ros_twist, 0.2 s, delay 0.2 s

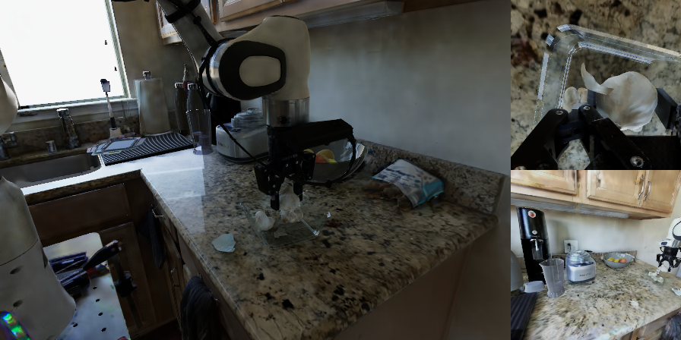R 475 -68 95, 0 0 -100, -100 1 0, 59. Camera 123 -492 386, 51 78 -37, 82 -56 -5

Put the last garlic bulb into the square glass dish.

twist: {linear: {x: 0.000, y: 0.001, z: -0.012}, angular: {x: 0.00, y: 0.00, z: 0.00}}
gripper: {position: 0.020}
